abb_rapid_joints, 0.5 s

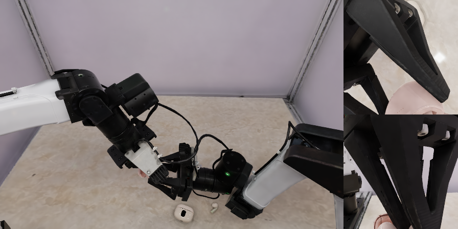R joints 59 115 40 87 -28 6, 172 45 190, 3 98 17, 100 -3 -1, 49. L joints -59 96 93 -66 7 80, 181 62 214, 8 -37 -92, -62 71 -34, 13. Camera -146 -6 657, 75 2 -66, 3 -100 0
T_ROB_R: MoveAbsJ [59.3,115.3,39.8,86.8,-28.4,5.9], vmax, fine, tool0;
T_ROB_R: g_MoveTo 49.3;
T_ROB_L: MoveAbsJ [-58.8,95.7,93.0,-65.7,6.8,80.3], vmax, fine, tool0;
T_ROB_L: g_MoveTo 13.3;

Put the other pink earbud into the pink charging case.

T_ROB_R: MoveAbsJ [59.4,115.4,40.0,86.9,-28.4,5.8], vmax, fine, tool0;
T_ROB_R: g_MoveTo 38.1;
T_ROB_L: MoveAbsJ [-57.2,94.5,92.3,-65.2,9.0,81.4], vmax, fine, tool0;
T_ROB_L: g_MoveTo 28.3;
